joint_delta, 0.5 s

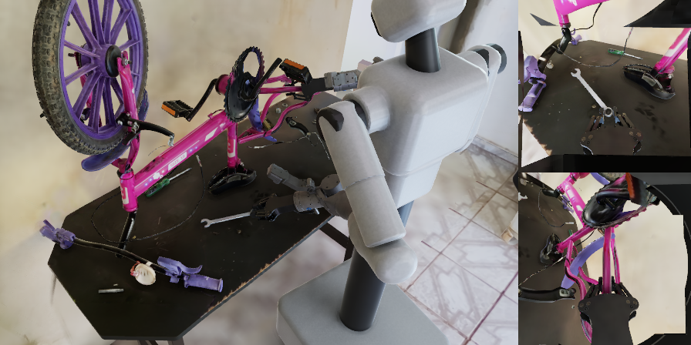R joints 6 16 -27 -122 -36 4 44, 400 78 271, 52 83 -19, 55 -15 82, 19. L joints 59 10 17 -130 -17 -7 61, 189 329 53, 60 64 -48, 73 -69 0, 22. Camera -570 784 1012, 63 -39 -67, -52 -85 0

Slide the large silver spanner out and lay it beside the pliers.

R490498491486477519487532 L500500500500500500500478
